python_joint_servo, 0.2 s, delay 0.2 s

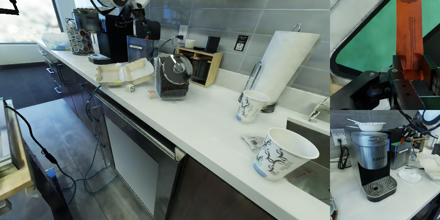R joints 3 34 2 -80 -2 153 41, 867 72 251, 63 7 -77, 44 79 43, 27. Camera 202 -706 298, 64 54 -55, 68 -72 9
arm.servo_j([0.052, 0.588, 0.038, -1.389, -0.027, 2.675, 0.710])
arm.gripper.move(0.027)

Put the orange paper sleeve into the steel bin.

arm.servo_j([0.074, 0.680, 0.033, -1.305, -0.092, 2.642, 0.661])
arm.gripper.move(0.000)
